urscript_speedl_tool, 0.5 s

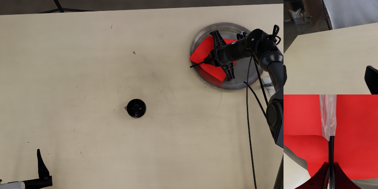R 228 868 426, -42 89 20, 35 36 -86, 4. L -311 711 82, -22 23 95, 95 25 16, 100. Camera 903, 0 94 33, 100 0 0

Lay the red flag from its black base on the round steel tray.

speedl(in_tool([0.001, 0.001, 0.000, 0.00, 0.00, 0.00]), a=5) # right
rq_move(255) # right
speedl(in_tool([0.000, 0.000, 0.000, 0.00, 0.00, 0.00]), a=5) # left
rq_move(0) # left
